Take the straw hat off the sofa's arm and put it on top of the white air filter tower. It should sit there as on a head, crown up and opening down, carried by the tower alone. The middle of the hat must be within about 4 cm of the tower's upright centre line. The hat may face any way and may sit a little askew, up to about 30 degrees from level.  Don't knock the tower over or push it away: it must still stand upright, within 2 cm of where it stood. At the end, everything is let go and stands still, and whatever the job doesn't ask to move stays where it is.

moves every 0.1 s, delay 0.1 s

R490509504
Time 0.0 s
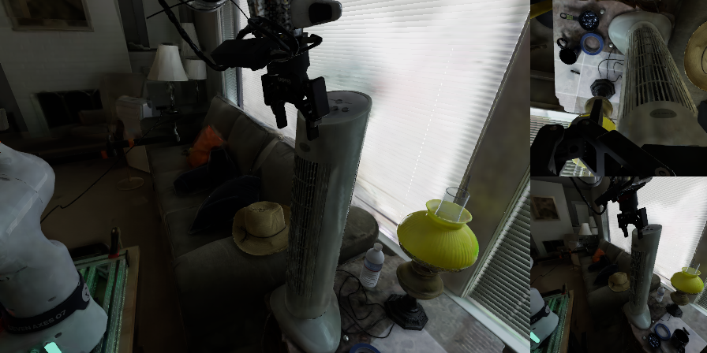C528 R517547369522597508446505584088e386484328

R480518507
R471526512500499500500
R465529516500498498500
R463527516500498498500
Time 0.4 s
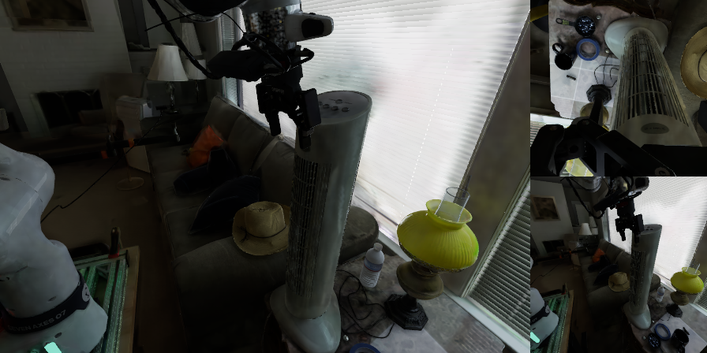C528 R512554372519598507444505583088e384485328

R463527518499497497500
R464527519499497497500
R465529520498496497500
R474521513499497497500
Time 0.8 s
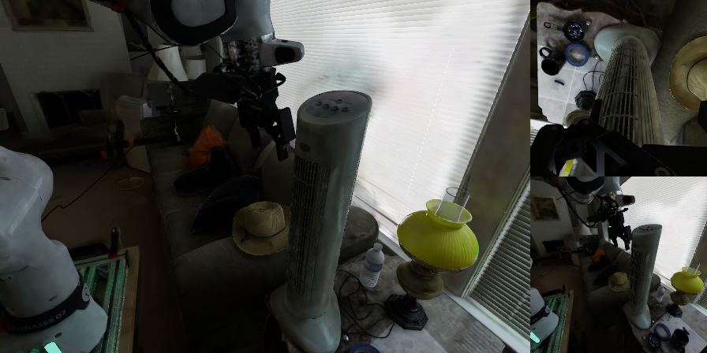C528 R502563378519598507440506580088e379486326

R476521514498497497460
R477522516498496496460
R475525521498495496460
R480520516498496497460
